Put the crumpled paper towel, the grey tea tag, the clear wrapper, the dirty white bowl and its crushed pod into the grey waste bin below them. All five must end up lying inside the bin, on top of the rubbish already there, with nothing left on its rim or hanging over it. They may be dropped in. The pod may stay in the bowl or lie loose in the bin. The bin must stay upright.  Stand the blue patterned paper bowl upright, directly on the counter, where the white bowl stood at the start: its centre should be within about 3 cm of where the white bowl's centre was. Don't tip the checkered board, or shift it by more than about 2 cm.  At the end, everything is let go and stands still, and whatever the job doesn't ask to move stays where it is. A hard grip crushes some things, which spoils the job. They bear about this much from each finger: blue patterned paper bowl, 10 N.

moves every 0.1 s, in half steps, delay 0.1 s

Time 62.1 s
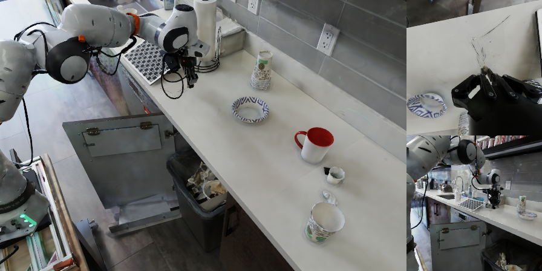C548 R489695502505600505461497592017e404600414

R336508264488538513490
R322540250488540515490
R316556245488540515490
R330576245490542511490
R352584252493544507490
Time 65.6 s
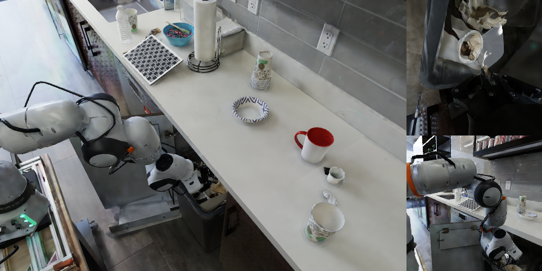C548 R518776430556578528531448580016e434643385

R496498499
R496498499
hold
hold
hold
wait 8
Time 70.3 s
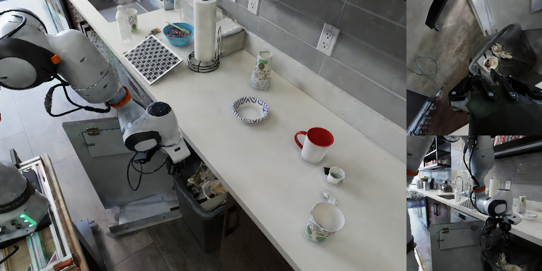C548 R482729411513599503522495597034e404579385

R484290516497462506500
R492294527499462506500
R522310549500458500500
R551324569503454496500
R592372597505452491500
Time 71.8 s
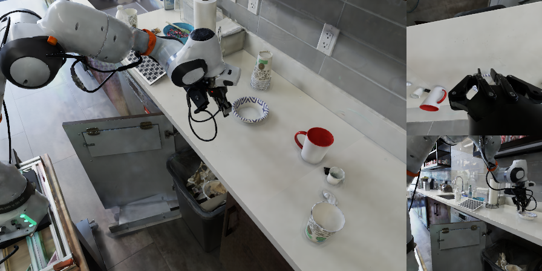C548 R526686449525596512455500589034e408585391

R616516610513476482500
R580508583512482487500
R552498563509488491500
R530492548507492495500
R519488541506492497500
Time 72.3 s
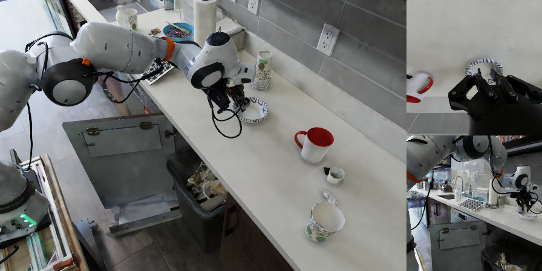C548 R541690460531593518447502585034e419600396

R509488536506492499500
R505490535506492499500
R502494529506494499500
R501500520
R501502510
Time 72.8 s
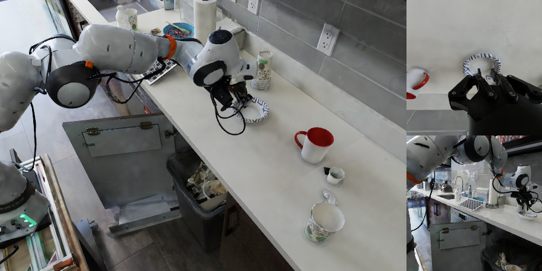C548 R543689464531593521444500583034e420603397

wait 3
R501498496
R501498496
R501498496
R501498496
R501498496
R501498496
hold
hold
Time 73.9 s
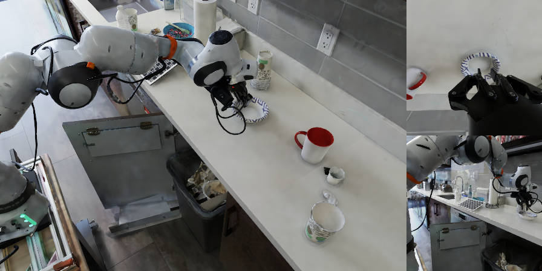C548 R543689465531592522444500583034e420604397

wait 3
R506520503
R513542506498502502500
R523566509
R535586513
R525584507498504502500
R512574502
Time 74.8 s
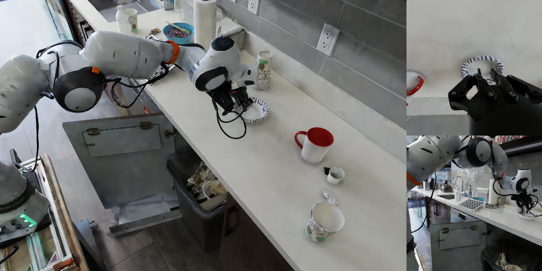C548 R544696465530593521444499583034e422607398

R489546488
R470522480
R441506462498502502500
R412498446495502505500
R390492431493502509500
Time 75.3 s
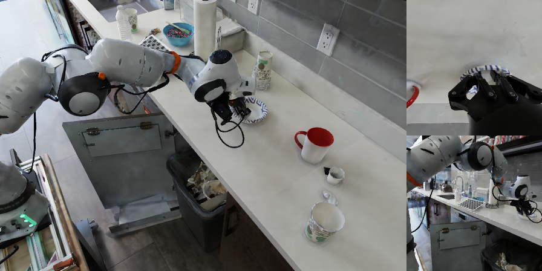C548 R543705463531593521445500583034e422609398

R377488423492500511500
R369488420492500511500
R367490420492500511500
R367490422494500511500
R369492424494498511500
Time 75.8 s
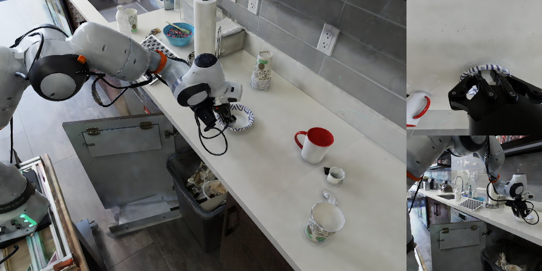C548 R528705452527595517446500584034e416594393

R373490426495498509500
R376490431495498509500
R393488443497498506500
R411488456
R430488466
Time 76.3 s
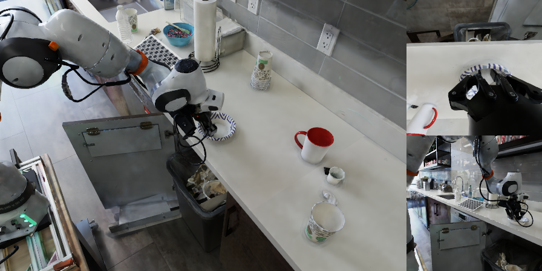C548 R509705440521597513446500584034e406581388

R441490474
R451490477
R454490482
R456490482
R458490484
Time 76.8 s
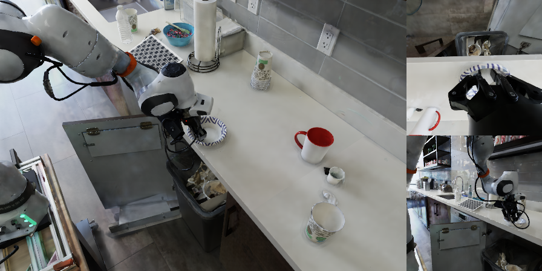C548 R499705433520597513446500584034e400576385

R467490492
R478490499
R485490504
R491490507
R495492507
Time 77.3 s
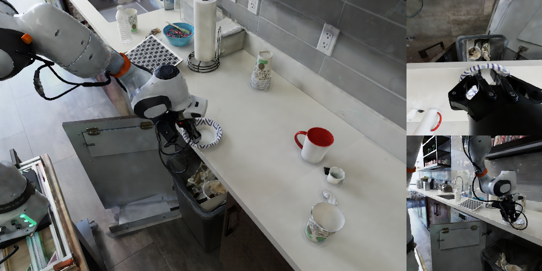C548 R495705430520597513446500584034e397574383

R495492507
R497492508
R497494504
R498496502
hold
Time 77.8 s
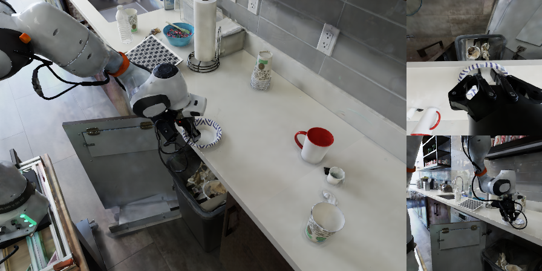C548 R494704431521597514445500584034e396573383

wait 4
R507486505
R515470510
R515440510
R515416510
R491392495495500507540
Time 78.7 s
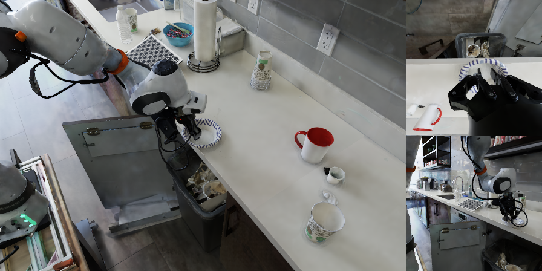C548 R495701432522597514445500584034e395572383

R470378482492500513540
R452382469490500517540
R445392462488502517540
R448416463490502515533
R456438466490502513525
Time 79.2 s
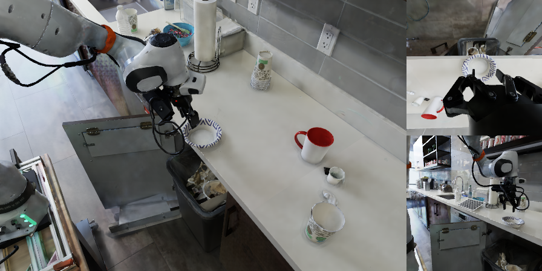C548 R490680430516598512444499583068e383566378

R471468472491502509516
R485488480493504505507
R494500483494504503500
R498504486494504503500
R500502486496504503500
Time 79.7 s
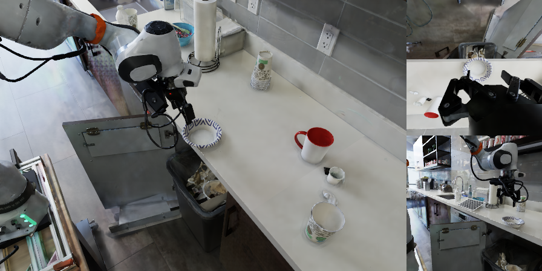C548 R486674428512599510444499583088e378563376

R502500486496504501500
R502500488
R503498492
hold
hold
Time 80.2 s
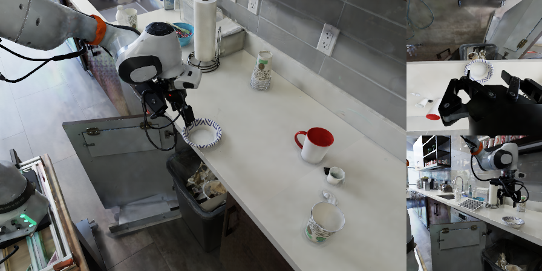C548 R486674426512599508445499584088e378563376

R502498502
R501498504
R501498504
R501498504
hold
hold
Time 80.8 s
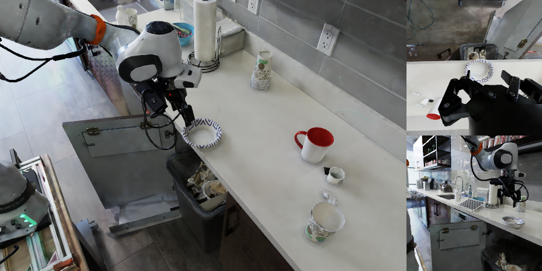C548 R486674426512599508445500584088e378563376

hold
hold
hold
hold
hold
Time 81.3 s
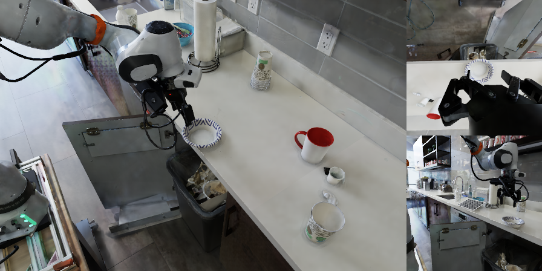C548 R486674426512599508445500584088e378563376

hold
hold
hold
hold
hold
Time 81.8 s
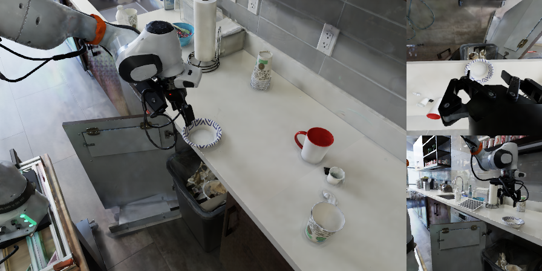C548 R486674426512599508445500584088e378563376

hold
hold
hold
hold
hold
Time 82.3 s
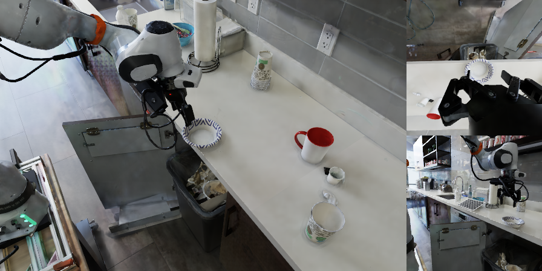C548 R486674426512599508445500584088e378563376

done
